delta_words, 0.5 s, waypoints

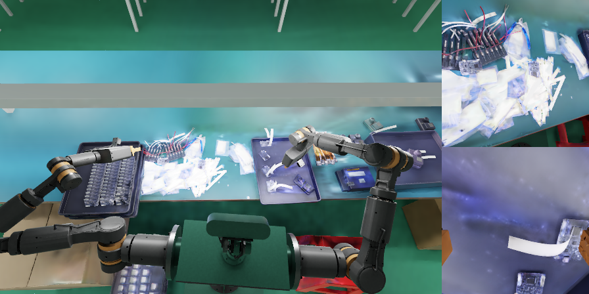R 366 1052 539, 0 100 0, -80 -1 -60, 63. L -357 822 476, 45 68 58, 88 -43 -18, 72. Camera 1170, 1 86 51, 100 -1 0

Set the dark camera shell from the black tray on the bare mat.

R right 97 down 6 near 91 ccw 2 open 2
